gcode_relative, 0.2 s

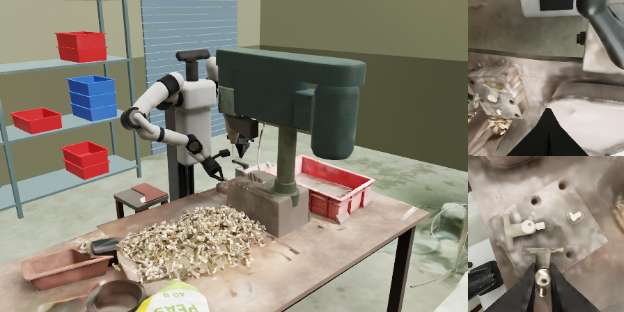R 220 -25 68, 24 53 -81, 90 -43 -1, 13. L 168 152 122, 11 -26 -96, 8 96 -25, 0. Camera 1577 -1185 832, -69 63 -34, 67 74 0

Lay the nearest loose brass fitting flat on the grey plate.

T1 G91 G1 X0.3 Y2.8 Z-0.2 A0.0 B0.0 C0.0 S0.0
